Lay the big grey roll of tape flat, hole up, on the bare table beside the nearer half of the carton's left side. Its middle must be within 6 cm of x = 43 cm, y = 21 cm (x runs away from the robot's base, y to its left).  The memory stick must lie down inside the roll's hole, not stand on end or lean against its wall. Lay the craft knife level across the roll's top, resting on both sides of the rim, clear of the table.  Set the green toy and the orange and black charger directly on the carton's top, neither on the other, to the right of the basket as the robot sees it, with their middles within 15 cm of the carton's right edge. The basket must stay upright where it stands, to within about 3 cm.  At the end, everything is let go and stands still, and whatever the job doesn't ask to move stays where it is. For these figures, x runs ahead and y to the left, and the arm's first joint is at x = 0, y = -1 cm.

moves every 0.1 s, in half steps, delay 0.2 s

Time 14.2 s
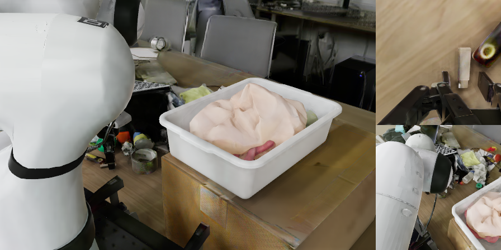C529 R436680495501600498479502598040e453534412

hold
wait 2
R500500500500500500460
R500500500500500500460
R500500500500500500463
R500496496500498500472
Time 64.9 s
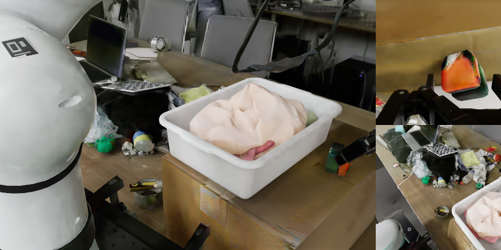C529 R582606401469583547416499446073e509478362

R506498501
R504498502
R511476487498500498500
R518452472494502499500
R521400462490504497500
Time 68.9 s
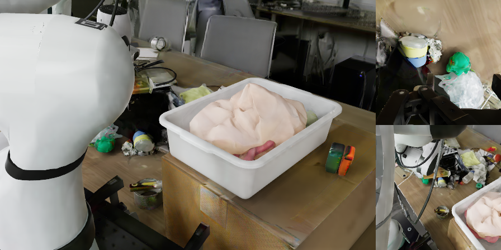C529 R437637500486595529407497464073e456496403

R455648582506502496500
R465644579506502496500
R476624568504502496500
R483606558
R489570541
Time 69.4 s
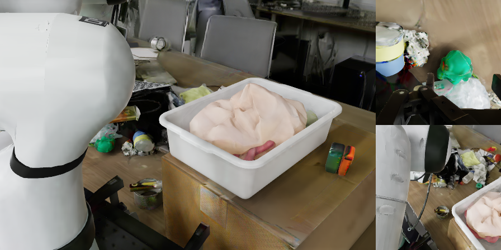C529 R430660511486594532406498465073e450519411

R494538529
R496516518
R495504510498498494500
R494500504496498494500
R494502499496498494500
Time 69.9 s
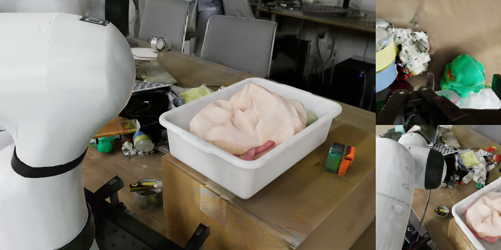C529 R429668516486593534406498466073e448532412

R496504496496498494500
R498504496
R500504498
hold
hold
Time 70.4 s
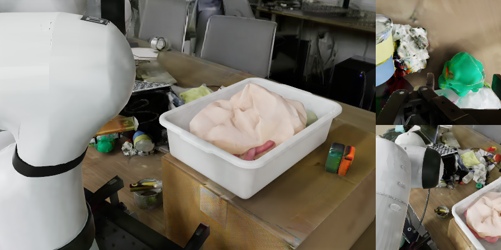C529 R428669516488594532407500465073e447533412

hold
hold
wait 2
R491506507500500502510
R481516512500500502510
R477530518502500502509
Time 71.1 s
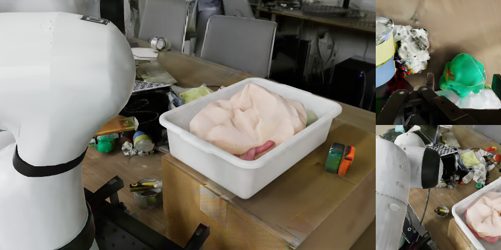C529 R428669516488594532406500465074e446534412

R478544520
R482552520
R486556521
R492540519
R495524516
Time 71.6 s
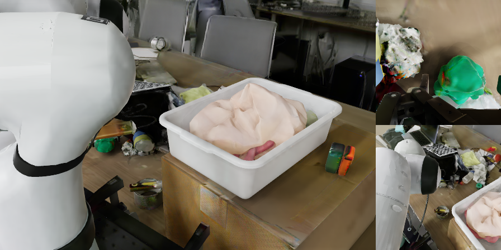C529 R425676518487594531407499464083e445542411

R497510514
R497500512
R499498508
R498498504
hold
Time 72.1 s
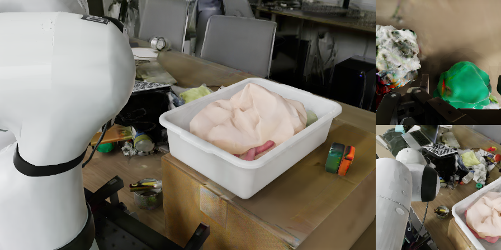C529 R425678520487594533407500464083e445548410

hold
R502502498498500500460
R502502498498500500460
R502500500500500500460
R500498500500500500460
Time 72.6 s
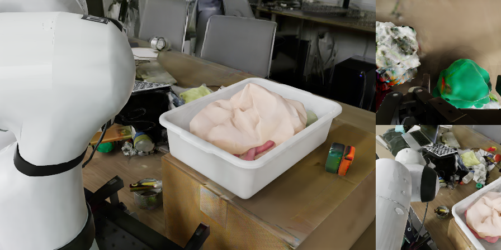C529 R425679520487594532407500464072e444548410

R500500498500500500460
R500500498500500500460
R500500498500500500460
hold
hold
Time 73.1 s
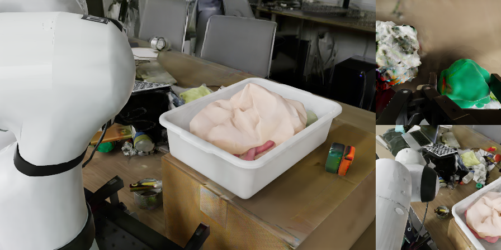C529 R425678520488594532407500464067e444545410

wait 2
R503482488
R504466478
R507444467
R509424459
R514386449
R517358436
R516356432
R514366429
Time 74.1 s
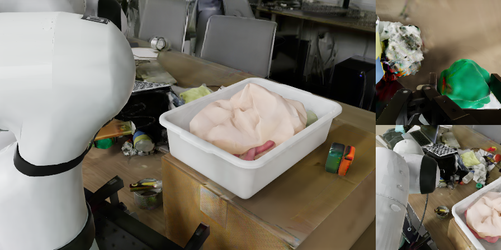C529 R427667517489593534406502465067e445533411

R507404437
R500440448
R495466460
R494480470
R492484481
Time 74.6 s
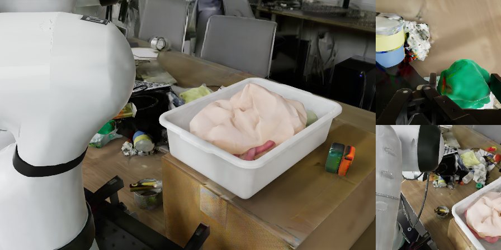C529 R429654510489594531406501466067e447516411

R493482487
R495482490
R497484492
R500490496
R500496498
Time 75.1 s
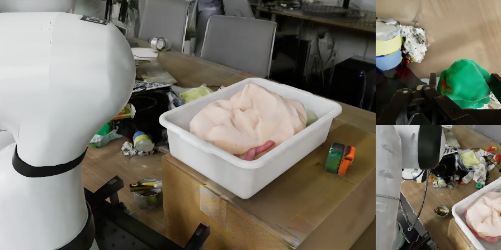C529 R428652509488594532406500465067e447513410

hold
R500506502
R500506502
R500504504
R500504504
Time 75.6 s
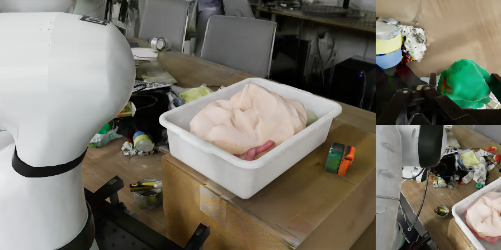C529 R428652508487594532407500464067e448512410

R500504504
R500504504
R500504504
R500504504
R500504504
R500504504
R500504504
R500504504
R498504504
R499502506
R499502506
R498500504
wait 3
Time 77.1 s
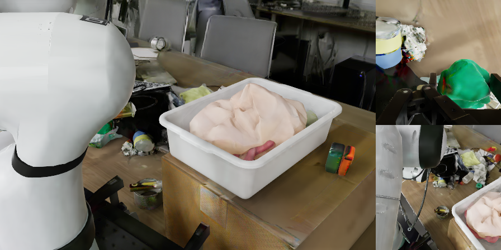C529 R428652509487594533407500464067e449511410

hold
R517478487
R534458473
R566418450498498500490
R594382424498494500490
R610352402496492500490
R615336386496492500490
R612332376494490501490
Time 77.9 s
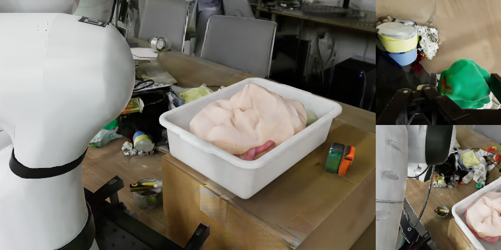C529 R442640505487593534406500465067e457500405

R605336367494488499490
R603340363492488499490
R601346359492488497490
R601348361492486497490
R603352361492486497490
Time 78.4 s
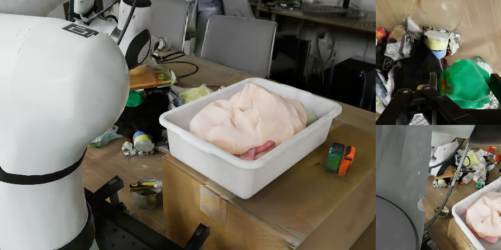C529 R464612492485592535407500462067e472476387

R605358359492488497490
R606364357492490497490
R606376351492490495490
R603384345492490495490
R605398339492490495490
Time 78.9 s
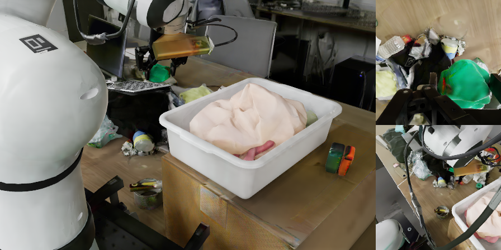C529 R484589476483592535409499459067e475461366

R605406335494490495490
R604420331494490495490
R606430327494492495490
R604444323494492495490
R602456323494492497490
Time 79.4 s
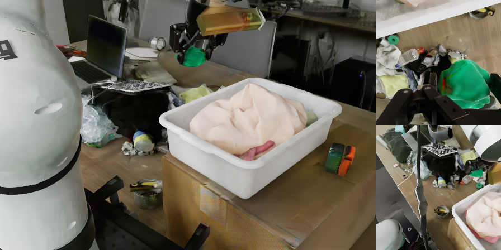C529 R510570450483593533411500454067e463451347

R597470321496492498490
R595480321496492500490
R591490320494492501490
R589498320494492501490e490498479
R587502322492492501490
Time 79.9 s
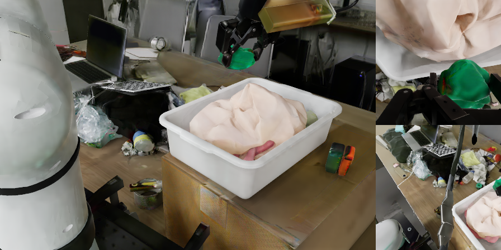C529 R531565424483593533412502452067e458450339

R588502324492490501490
R590500330494490502490
R593502336494490504490
R588538348494490504490
R579574361495490506490
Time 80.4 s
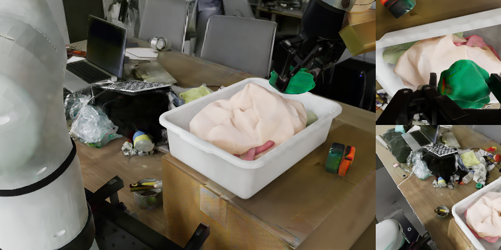C529 R554565390485594532414503449067e464450336

R542628406495492508490
R514668449497494508490
R491688487496494504490
R473694510496496504490
R465664517
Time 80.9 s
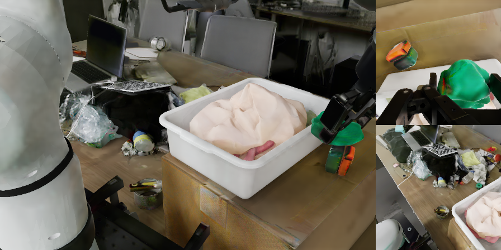C529 R561588376482594530415501447067e480454337

R467630515
R477594510
R484568503
R488538499
R492518499
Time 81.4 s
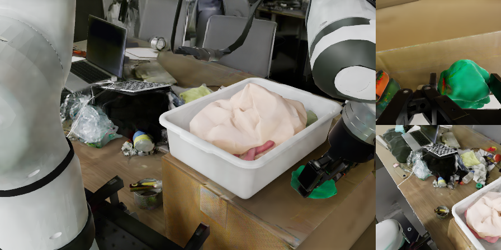C529 R558611379481594529415499447067e495460340

R494504499
R494498501
R494498501
R494498501
R494498499
R494498499
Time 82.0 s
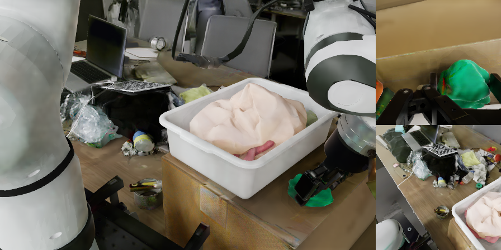C529 R557613379481594529416499446067e498462340

R494498497
R494498497
R494498497
R496498496
R496496496
R498496498
R498496498
R500496498
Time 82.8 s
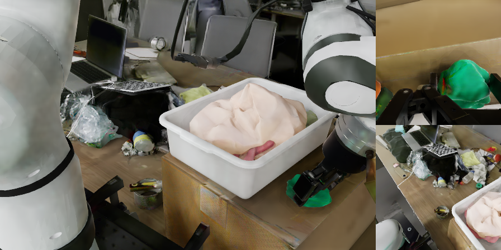C529 R557613379481594529416499446067e497462340

R500496498
hold
hold
hold
hold
hold
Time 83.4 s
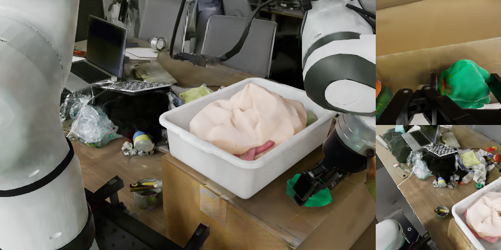C529 R556613378481594529416499446067e497462340

R500506500
R500512500
R500512500
R502512502
R504512502500500500517
R504510502500500500517
R504510502500500500517
R504510502500500500512
R504510502
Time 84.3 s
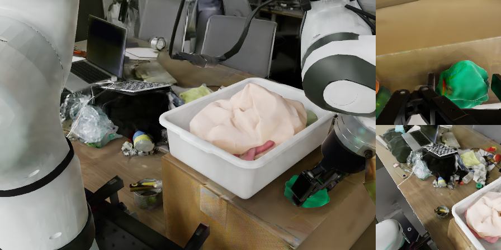C529 R556613378481594529416499446082e497462340

R504510502
R504508502
R504506502
R504502502
R506500503
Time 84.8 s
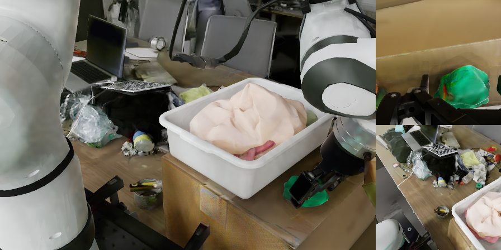C529 R556614378481594529416499446083e498462340

R506498503
R504498502
R504480496
R505464490
R508426479
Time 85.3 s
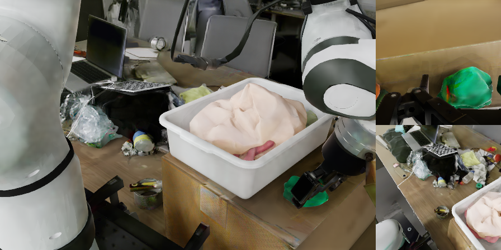C529 R557614378481594529416500446083e497462340

R508392471
R503366468
R497356468
R490376473
R482400477494502504500
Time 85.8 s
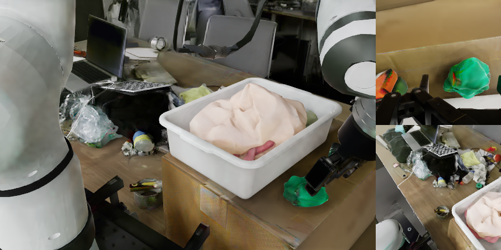C529 R562598376482593531416503445083e490458338

R478438480494502504500
R476466482492502505500
R476486482493502507500
R474492482493502507500
R475492484493502507500
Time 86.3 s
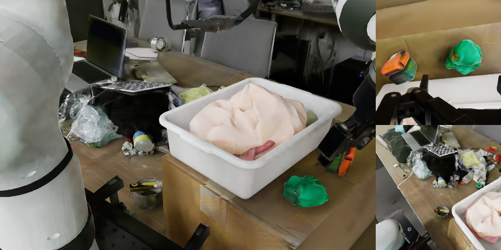C529 R563589376484593532416504445083e482454336

R477492484493502507500
R479492486494502504500
R485490491
R490492497
R494494501
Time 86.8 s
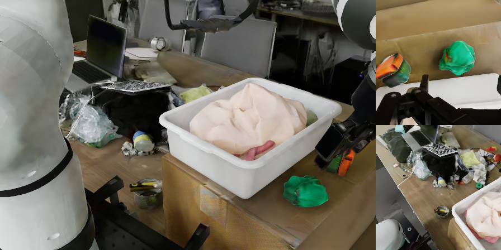C529 R560588373481594529416500446083e481454336

R498498502
hold
hold
R502504500
R502504500
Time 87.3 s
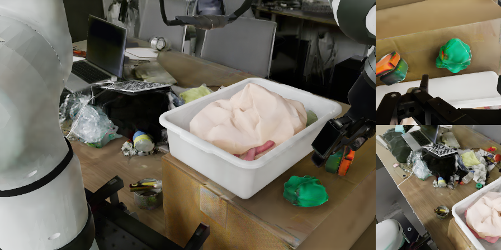C529 R560588373481594529416499446083e480453336

R502504502
R504502502
R504502502
R504502502
R504502502
R504502502
R504502502
R504502502
R504502502
R504502502
R504502502
R504502502
R504502502
R504502502
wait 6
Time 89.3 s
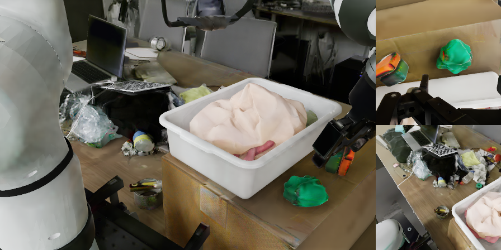C529 R560588373481594529416499446083e480453336

done
